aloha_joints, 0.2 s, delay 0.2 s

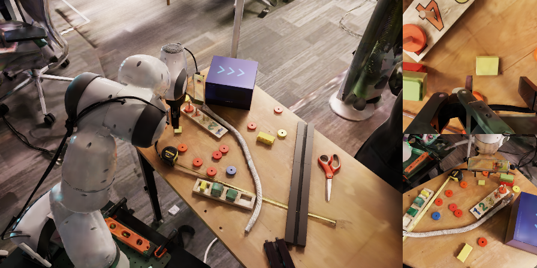R joints -24 20 39 -122 -17 135 -101, 547 145 64, -2 0 -100, -81 -59 1, 54. Camera -150 -483 1135, 51 37 -78, 59 -81 0
[-0.414, 0.351, 0.687, -2.124, -0.296, 2.352, -1.755, 0.66]

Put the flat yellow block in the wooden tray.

[-0.366, 0.452, 0.622, -2.128, -0.401, 2.453, -1.717, 0.66]
